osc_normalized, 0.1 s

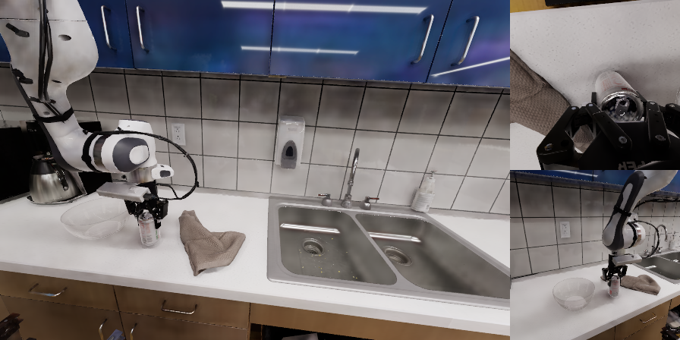R 532 39 72, 0 0 -100, 6 100 0, 58. Camera 34 -348 461, 95 7 -31, 9 -99 6

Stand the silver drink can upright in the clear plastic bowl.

[0.007, 0.043, 0.112, 0.000, 0.000, 0.000, 0.59]
